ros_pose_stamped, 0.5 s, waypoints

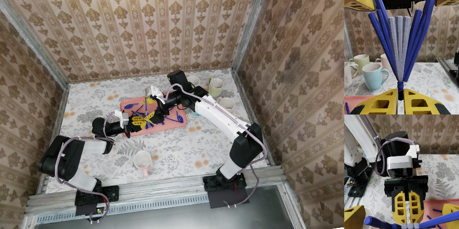R 252 27 311, -9 93 -35, 100 9 -3, 75. L 256 50 217, 10 -99 10, -99 -11 -1, 3. Camera -192 -49 961, 54 -4 -84, -10 -100 -2
right_pose: {position: {x: 0.2522, y: 0.0274, z: 0.3114}, orientation: {x: -0.560, y: -0.601, z: -0.376, w: 0.428}}
right_gripper: {position: 0.0745}
left_pose: {position: {x: 0.2564, y: 0.0501, z: 0.2168}, orientation: {x: 0.495, y: -0.452, z: 0.555, w: 0.493}}
left_gripper: {position: 0.0030}

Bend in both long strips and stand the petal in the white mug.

right_pose: {position: {x: 0.2517, y: 0.0274, z: 0.3128}, orientation: {x: -0.559, y: -0.602, z: -0.376, w: 0.428}}
right_gripper: {position: 0.0654}
left_pose: {position: {x: 0.2564, y: 0.0492, z: 0.2179}, orientation: {x: 0.494, y: -0.452, z: 0.556, w: 0.492}}
left_gripper: {position: 0.0000}
